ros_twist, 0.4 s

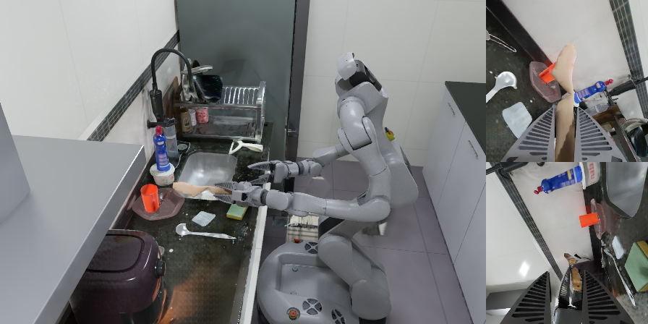R 382 -21 165, 82 54 18, 4 26 -96, 59. L 502 138 183, 88 -40 -26, -1 -55 83, 36. Camera 173 1565 1327, 13 -82 -56, -99 -15 0

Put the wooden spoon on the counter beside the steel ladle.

right_twist: {linear: {x: -0.079, y: -0.089, z: 0.060}, angular: {x: 0.00, y: 0.00, z: 0.00}}
right_gripper: {position: 0.060}
left_twist: {linear: {x: -0.018, y: 0.173, z: -0.092}, angular: {x: 0.80, y: 0.42, z: -0.23}}
left_gripper: {position: 0.012}
